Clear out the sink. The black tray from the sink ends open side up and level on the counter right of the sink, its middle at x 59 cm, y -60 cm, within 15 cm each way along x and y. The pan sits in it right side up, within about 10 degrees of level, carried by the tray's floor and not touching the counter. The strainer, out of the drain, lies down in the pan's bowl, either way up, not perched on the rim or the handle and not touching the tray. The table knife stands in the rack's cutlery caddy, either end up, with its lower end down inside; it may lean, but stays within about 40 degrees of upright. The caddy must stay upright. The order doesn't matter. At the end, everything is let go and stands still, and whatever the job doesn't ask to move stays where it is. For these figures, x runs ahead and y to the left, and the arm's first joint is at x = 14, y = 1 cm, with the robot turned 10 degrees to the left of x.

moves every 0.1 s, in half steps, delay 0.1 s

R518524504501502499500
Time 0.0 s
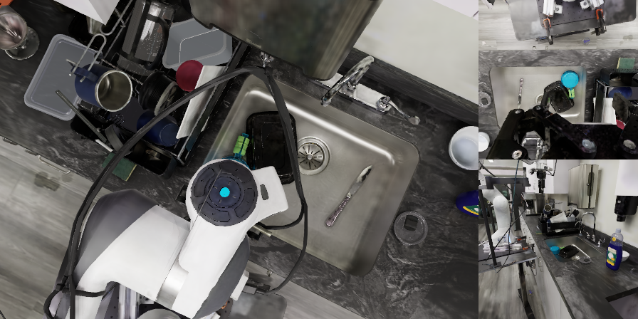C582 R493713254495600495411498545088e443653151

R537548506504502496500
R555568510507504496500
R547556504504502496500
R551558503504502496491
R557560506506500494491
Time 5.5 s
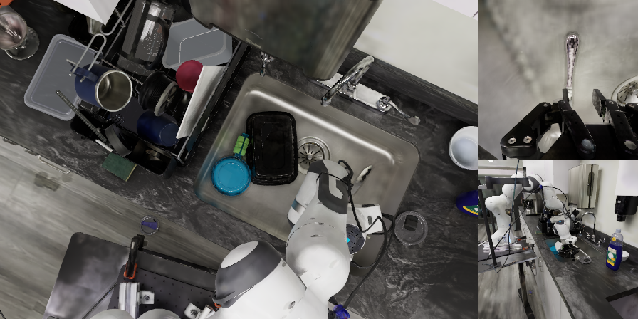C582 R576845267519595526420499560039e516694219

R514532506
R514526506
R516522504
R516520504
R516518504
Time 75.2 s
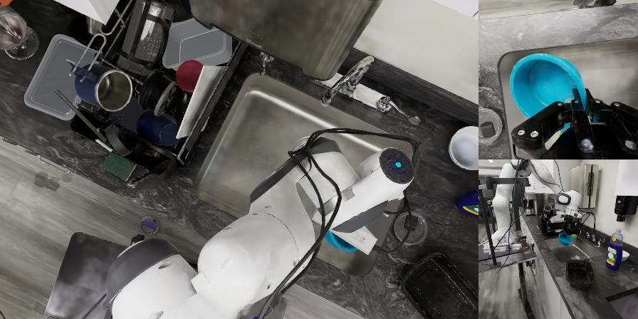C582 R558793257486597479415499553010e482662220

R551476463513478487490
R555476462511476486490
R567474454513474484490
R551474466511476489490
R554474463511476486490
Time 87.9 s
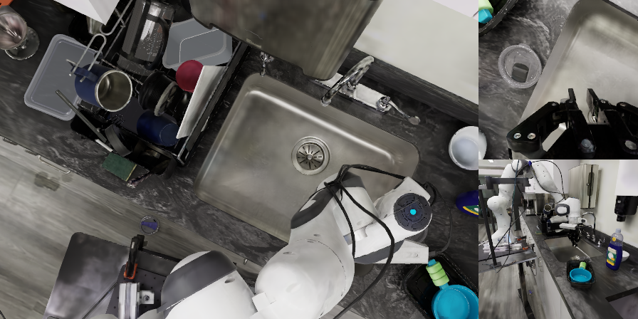C582 R586806258508600500400508499022e498669216

R457544565500504506500
R469536551
R469538556
R470540561500504503500
R464546572501504504500
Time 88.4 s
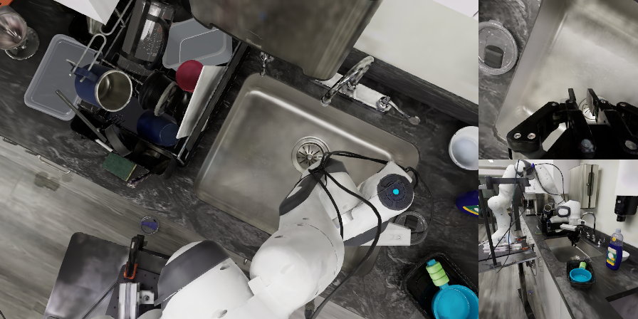C582 R577811267505600499400505499022e497671220

R477538559
R477542565
R477546568501506501500
R470554578503506503500
R481546564
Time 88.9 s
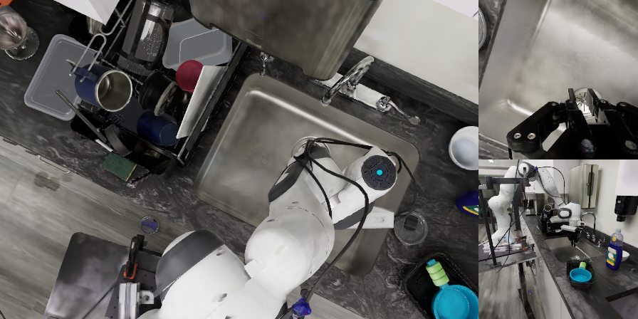C582 R569817276502600499400502499022e497674224

R483554565501504501505
R484562564503504500505
R481572572
R489560559
R491570557
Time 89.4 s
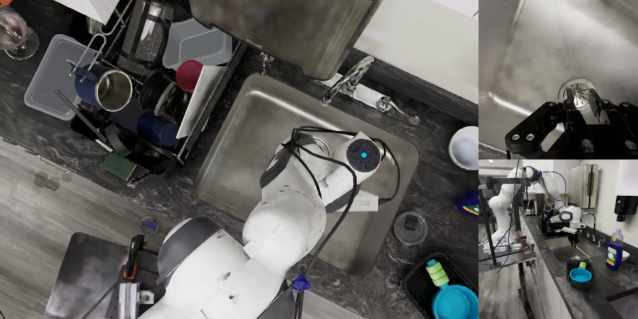C582 R562824285500600499400500499028e497679229

R494578557503506500500
R493588561
R498572552
R500580551
R501586552
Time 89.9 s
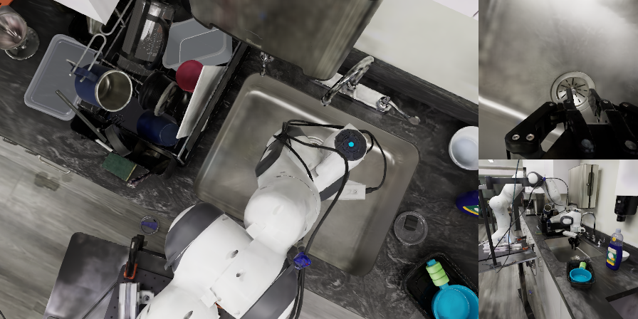C582 R558836293499600499400499499028e499688236

R501592552
R503580545
R503574542
R506566540
R507560538
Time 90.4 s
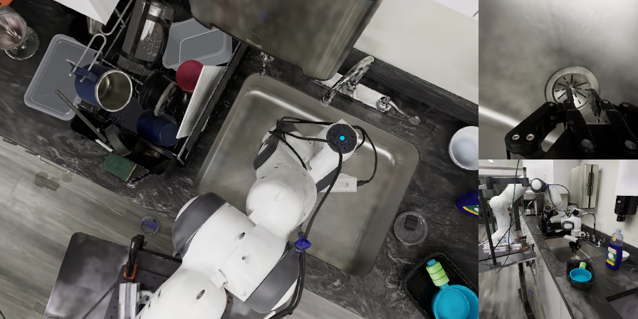C582 R555847298499600499400499499028e500698240

R507554535
R506550531
R506544528
R506540525
R504538524
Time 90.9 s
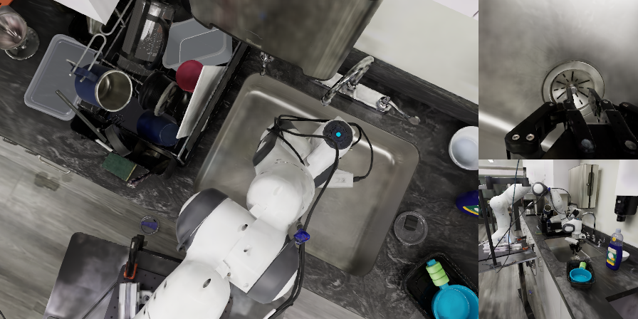C582 R555853302499600500400499500028e501704243

R504538524
R503538523
R506532520
R506528517
R507522516
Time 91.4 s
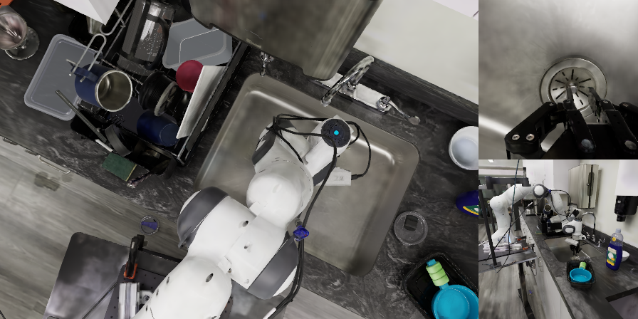C582 R555856303499600500400499500028e501707244

R506520514
R506518514
R504518513
R504518510
R506514506
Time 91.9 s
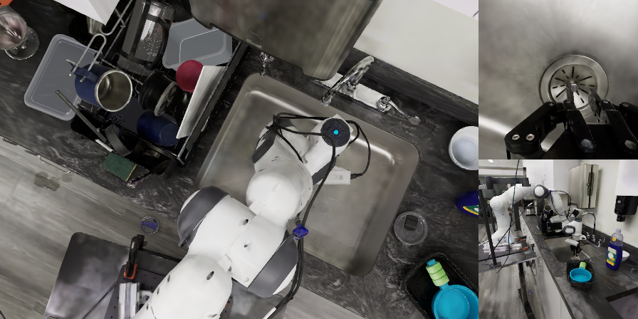C582 R554857305499600501400499501028e501708244

R508508500
R507502499
R506498497
R503496497
R500496497
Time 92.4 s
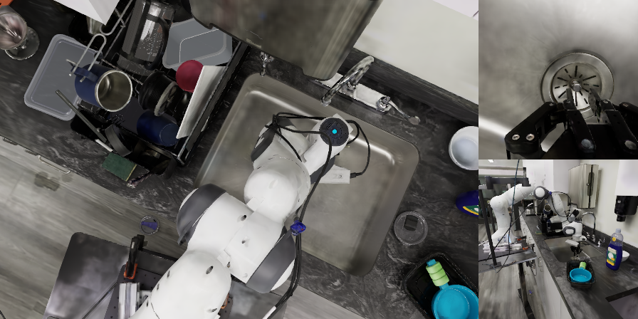C582 R555859305500600501400500501028e500711246

R497496497
R496498499
R496498499
R496496499
R496496499
R496496499
R497498497
R497512497
R500524497
R500534497
R501540499
R506538503
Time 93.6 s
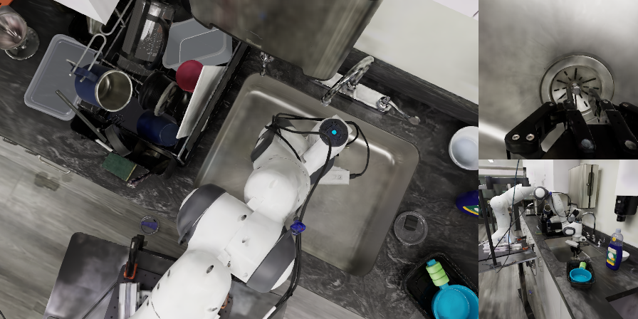C582 R555861304500600500400500501028e500711246

R510536507
R511528509
R511526509
R511526509
R511528509
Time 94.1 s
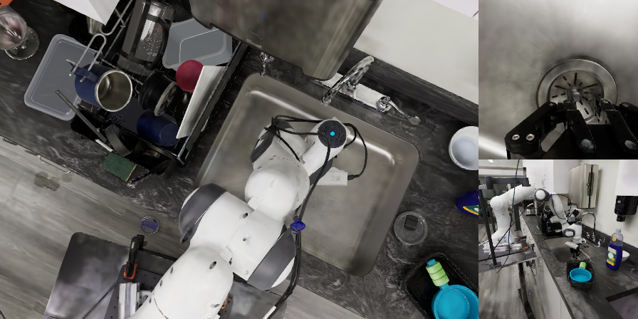C582 R555865304499600499400499501028e501715246

R511526509
R511520509
R511516509
R510512507
R510512507
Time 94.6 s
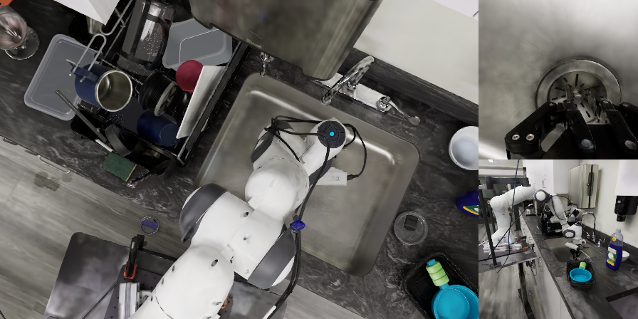C582 R555867304499600499400499501028e501717246

R510512507501500499472
R508510506501500499472
R506508503500500500476
R503506500500500500484
R500506497500500500485
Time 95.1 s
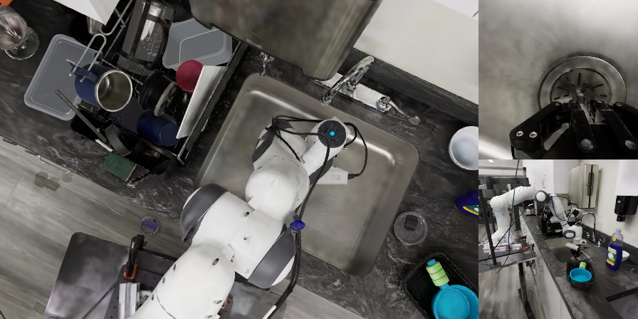C582 R556868305500600500400500501015e501718247

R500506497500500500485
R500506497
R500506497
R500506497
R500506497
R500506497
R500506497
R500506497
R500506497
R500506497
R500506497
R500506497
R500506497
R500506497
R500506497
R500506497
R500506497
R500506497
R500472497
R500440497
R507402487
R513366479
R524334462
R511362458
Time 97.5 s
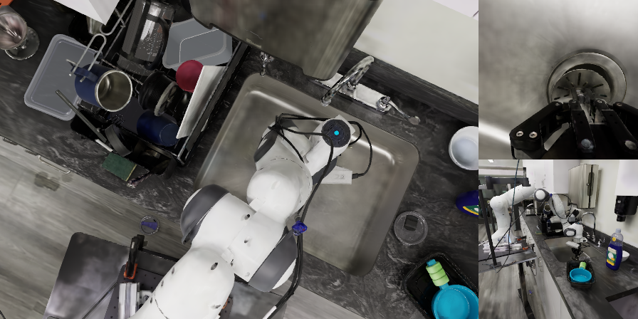C582 R559860306502600502400502503015e502713245

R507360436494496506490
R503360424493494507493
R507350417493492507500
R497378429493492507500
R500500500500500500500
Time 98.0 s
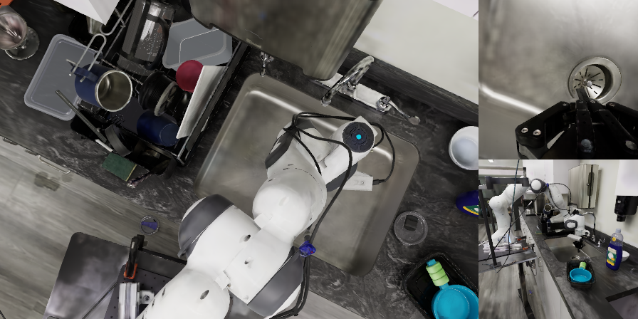C582 R568839300503600503400502505000e502698239

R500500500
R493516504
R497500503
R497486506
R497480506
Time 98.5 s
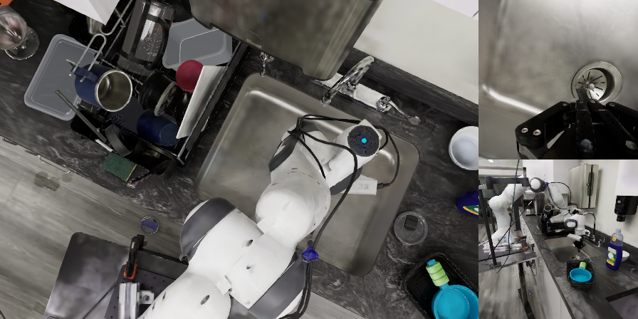C582 R569840298502600502400502505000e503696238

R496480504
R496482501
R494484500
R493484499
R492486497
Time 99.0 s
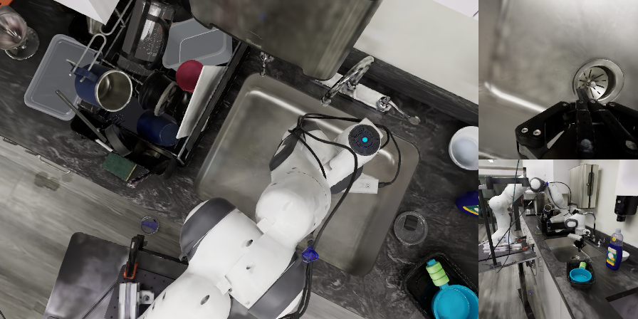C582 R570839299503600503400503505000e503696238

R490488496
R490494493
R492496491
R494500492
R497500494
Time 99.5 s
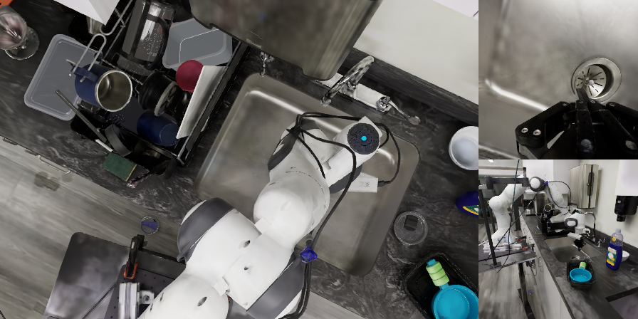C582 R569837299503600503400503504000e502695238

hold
hold
hold
hold
R479518507504500490514
R456536513509502477513
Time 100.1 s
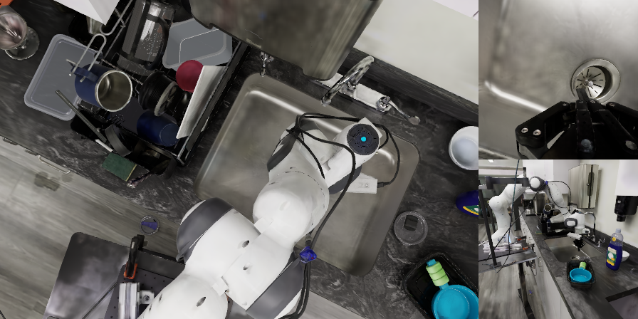C582 R568837299503600503400503505002e501695238

R450540515511502475509
R442548518511502472510
R450546518511502472509
R462544515511502472510
R475540514510502476500
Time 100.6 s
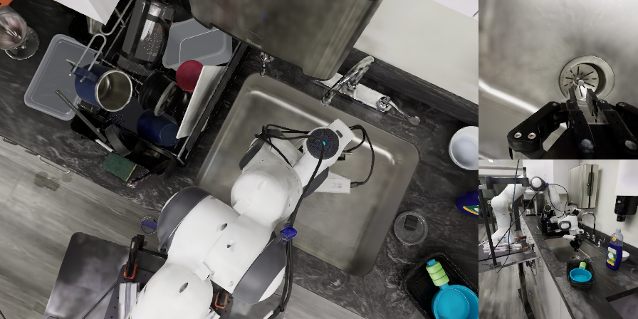C582 R558843301517598507401516506022e494695244

R489540514509502480505
R500540514510502484505
R507538516509500486505
R508538514509500489500
R507538516507500490500
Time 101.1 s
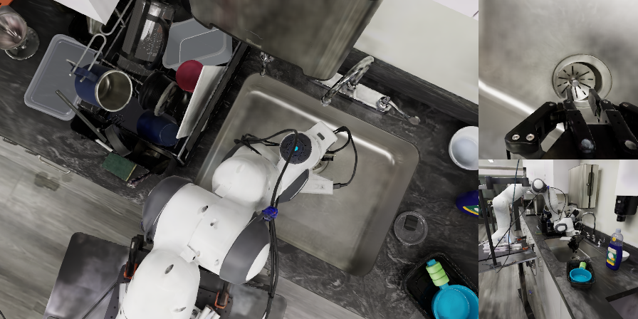C582 R555848302526596510403525508028e488699249

R506536517507500490500
R506536520507500490500
R506536523507498490500
R506532523506498492500
R507526521506498494500
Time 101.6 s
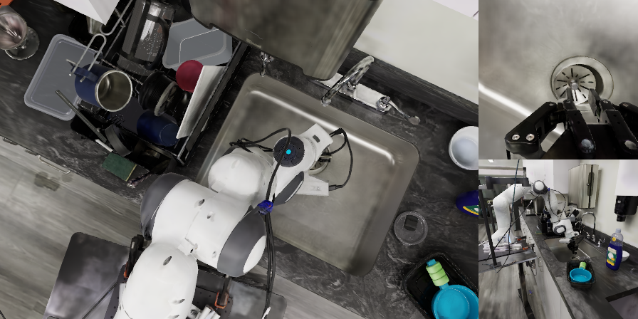C582 R554852302529595511404528509028e487702251

R510522521506498494500
R511518520506500494500
R510518518504500496500
R508518517504500496500
R506518514
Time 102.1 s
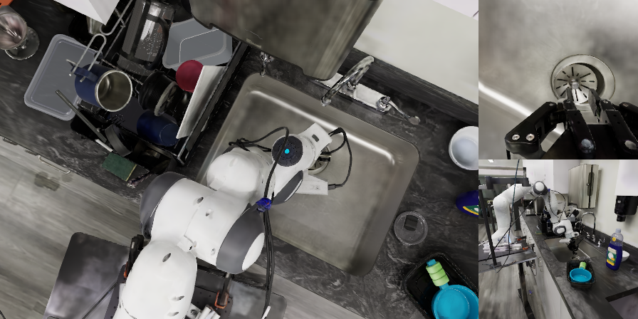C582 R555852303530595512405529509028e486704252

R504514510
R503508506
R503502503
hold
R500496500
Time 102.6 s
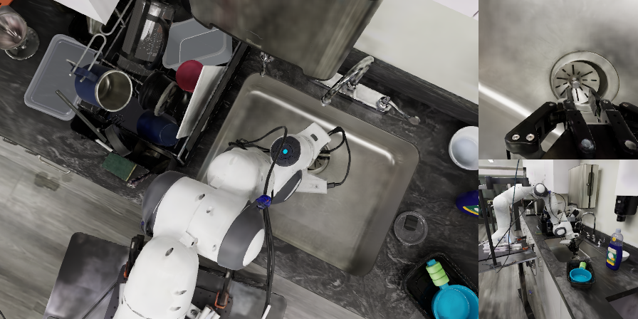C582 R555855305531594513405530509028e486707253

R497496497
R497496497
R497496497
R496496496
R497496497
R497496497
R496498496
R501516496496500501500
R506530497492502503500
R508538497490502504500
R513546501490502504500
R514546506494502503500
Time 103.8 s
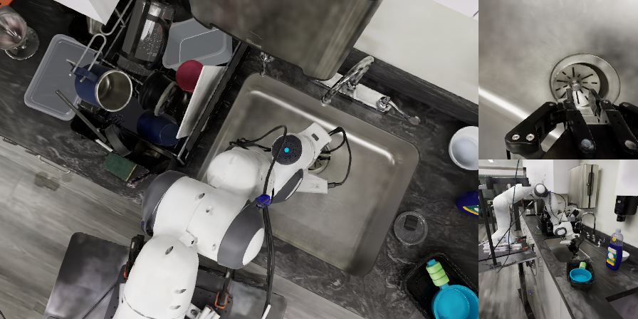C582 R556857304531595511405530509028e486708254

R514544506
R514542506496500501500
R513536504
R514534506
R514532506
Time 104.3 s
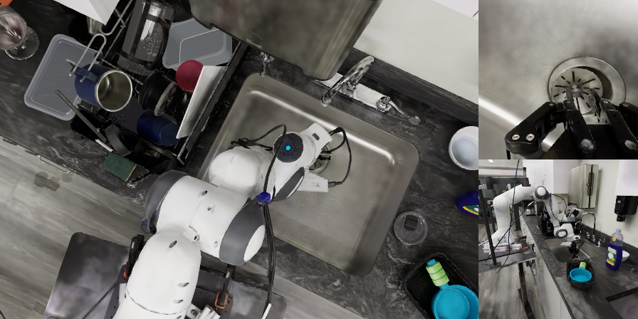C582 R557861304530595509405530509028e487713254

R514534506
R511528503
R510524501
R510520501
R510516501
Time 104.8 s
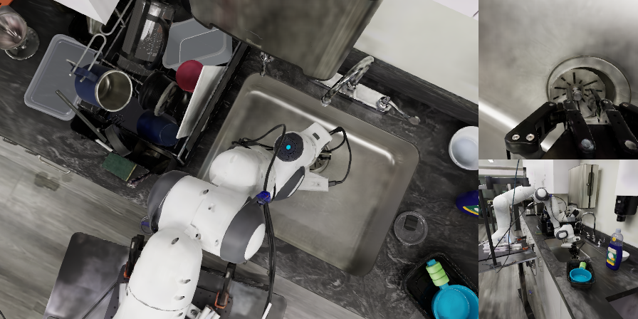C582 R558864305531595509405530508028e487716255

R508516500
R507514501
R504510501
R501506501
R497504503
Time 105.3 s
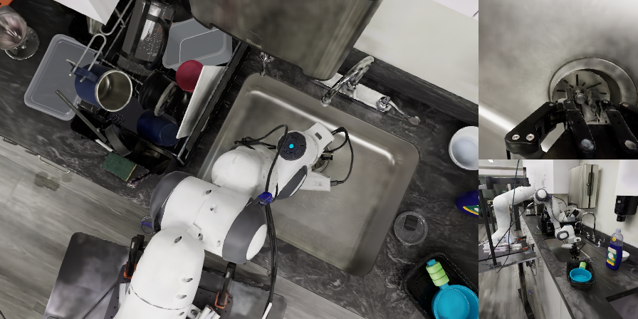C582 R559866305530595508405530509028e488718255

R496500501
R494500503
R494498500
R497498500
hold
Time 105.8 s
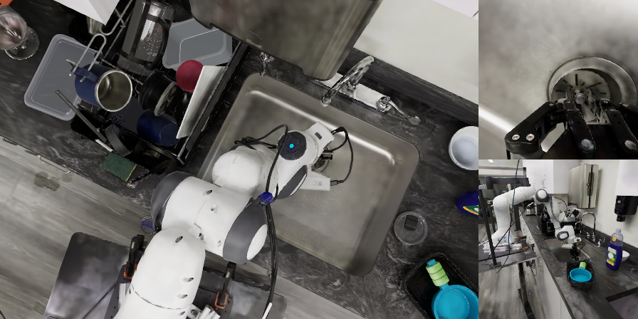C582 R559866305530595508405529509028e488718255

hold
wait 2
R499496499
R497496500500500500472
R499496499500500500472
R499496499500500500476
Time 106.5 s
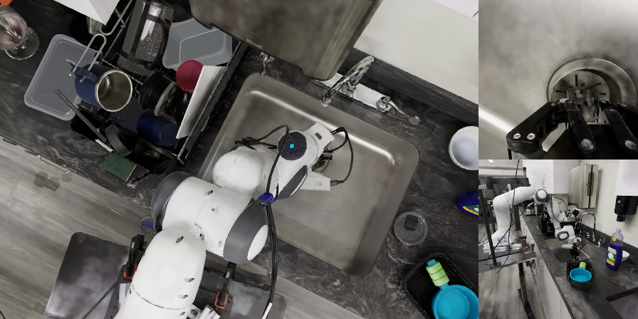C582 R559867305530595508405529509020e488718255

R499496499500500500485
R499496499500500500485
R499496499500500500485
hold
hold
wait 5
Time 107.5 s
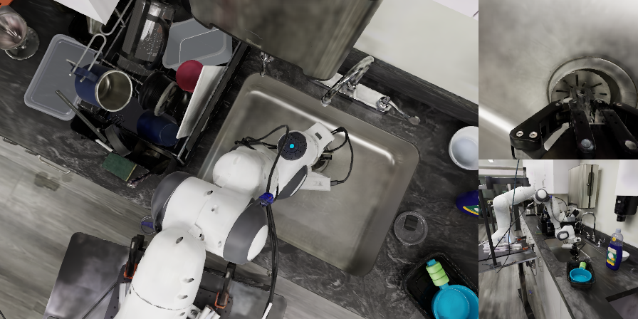C582 R559866305530595508405529508015e488718254

hold
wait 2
R501470501
R501438501
R507404493499500501490
R511382480497500506490
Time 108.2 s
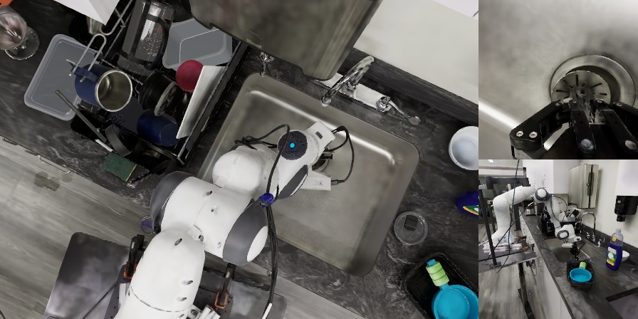C582 R559864306530595508405529509015e488716254

R523368458496500510490
R534362438493498513490
R538360425491498517490
R536362425493496518490
R536366425494496520490
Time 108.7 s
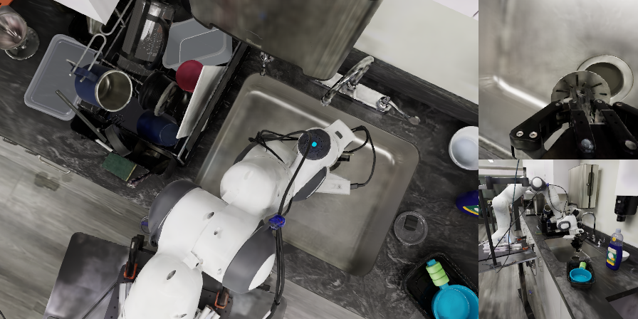C582 R566839299525597506404525510015e491695245

R536370425494494520490
R543382418496494518490
R550394414497496517490
R551418415497496514490
R550440422499496513490
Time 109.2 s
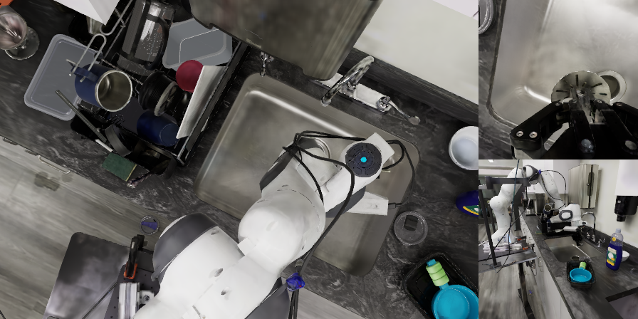C582 R576816284515599503401515508015e495677229

R547456431499496510490
R528476458499496507490
R533482459499498507490
R538486456500498506490
R551484446501498507490
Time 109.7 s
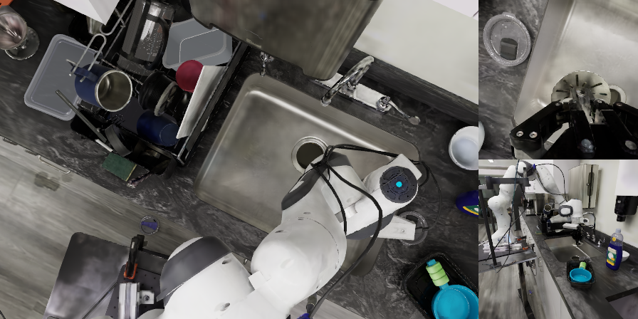C582 R584808270510599502401510507015e498672220

R547486459503498506490
R551484458503498506490
R554484458503498506490
R558484451501498507490
R547488468503498506490
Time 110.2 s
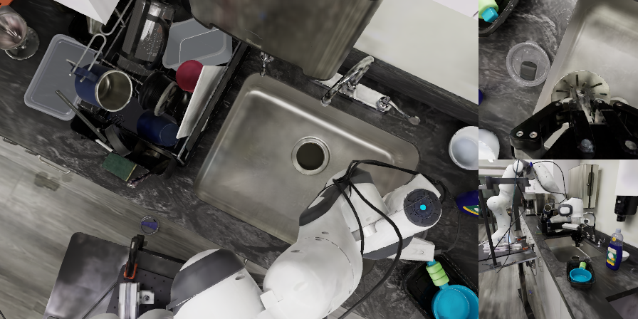C582 R591806260509600500401508507015e501672216

R551488463503498506490
R554490461503498506490
R562488452504500507490
R554494466503500506490
R557494463503500506490
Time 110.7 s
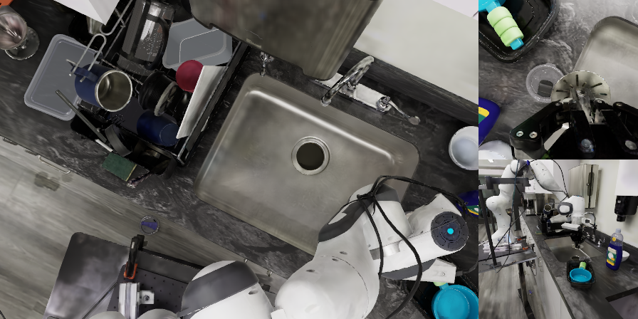C582 R600802247506600499400506507015e504672211

R561498462503498506490
R569498454503498506490
R561504468504498504490
R565506463504498504490
R568506461503498506490
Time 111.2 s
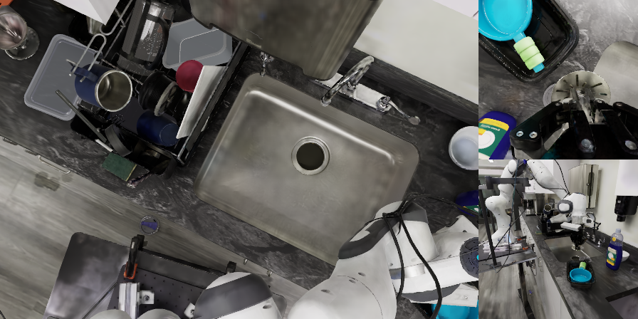C582 R607798237504600499400504507015e507673207

R574504452503498506490
R564508468
R565512463
R569516459504500504490
R575518451504498504490
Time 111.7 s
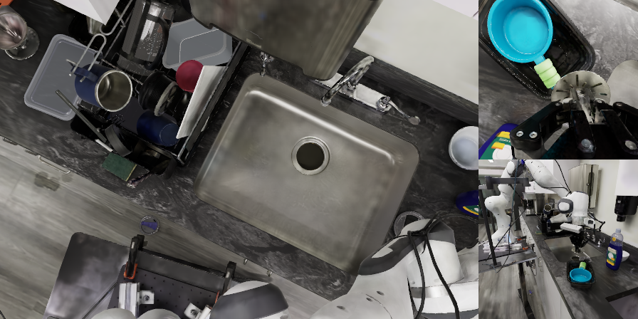C582 R616796225502600499400502507015e511676203

R565518463
R568526463
R569534462
R572538459
R564536468
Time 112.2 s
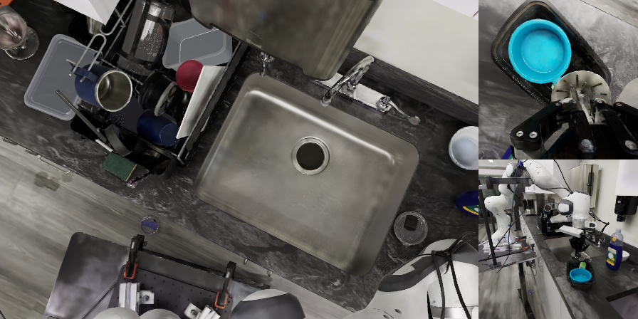C582 R624797214500600499400500507015e517681199

R559538472
R554536480
R551534486
R547532490
R542530494
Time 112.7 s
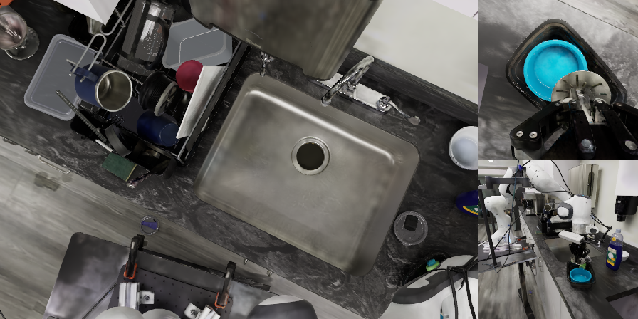C582 R631801206500600498400500507015e521687197

R538528499
R535526502
R533526501
R533526501
R531526500
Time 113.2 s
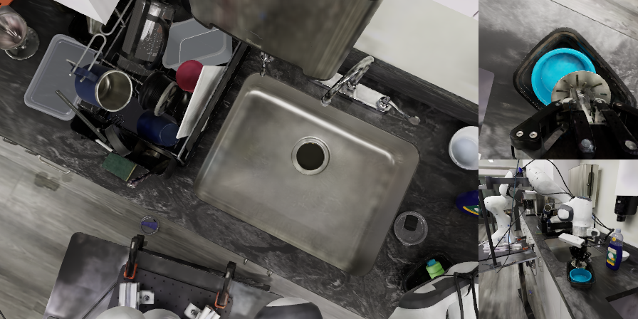C582 R634803202500600498400500507015e524691195

R527524504
R523520511
R520518514
R517518517
R517518517
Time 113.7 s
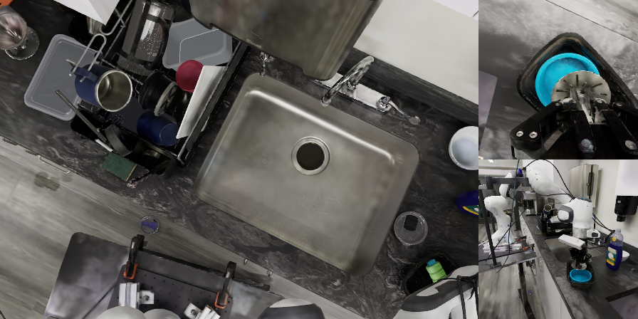C582 R636803200500600498400500507015e525693195

R517518517
R517516514
R517508509
R513500504
R508494500
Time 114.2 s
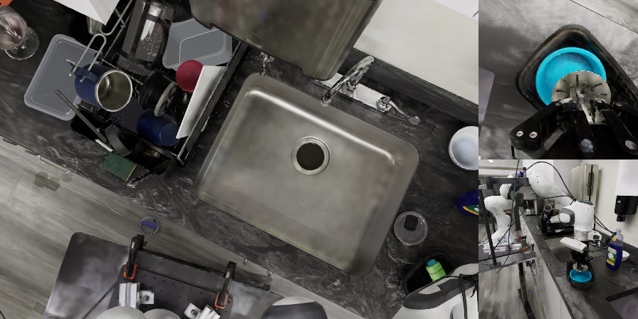C582 R637806203499600501400499506015e526696195

R503492497
R499494496
R497498497
R494500500
R494500500
